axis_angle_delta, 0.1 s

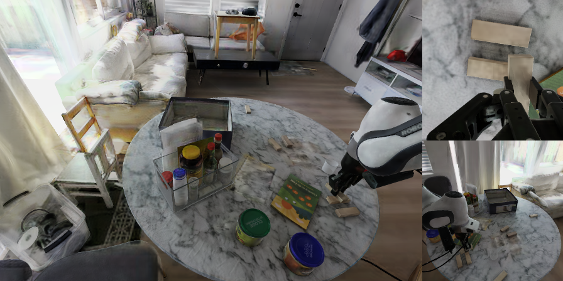R 430 -186 60, -3 -1 -100, 36 93 -2, 24. Camera 380 449 609, 58 -51 -63, -62 -78 6

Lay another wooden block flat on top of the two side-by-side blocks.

position: -1.9 0.8 -0.2; rotation: 0.00 -0.25 -0.97 7.2; gripper: 0.0
